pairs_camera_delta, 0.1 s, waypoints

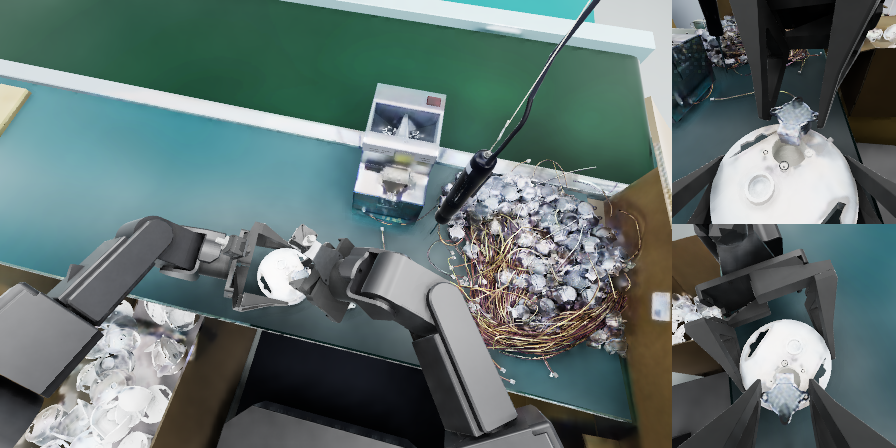R -53 80 542, -70 4 71, 44 -76 47, 36. L -83 85 578, 94 25 22, -14 90 -40, 90. Camera 619, 0 -40 -92

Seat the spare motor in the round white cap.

R: position x=-9 y=+0 z=-3 rotation rx=+0.4 ry=-0.3 rz=-0.7 grip=-7 | L: position x=-1 y=+0 z=+0 rotation rx=+0.0 ry=-0.1 rz=+0.1 grip=-8
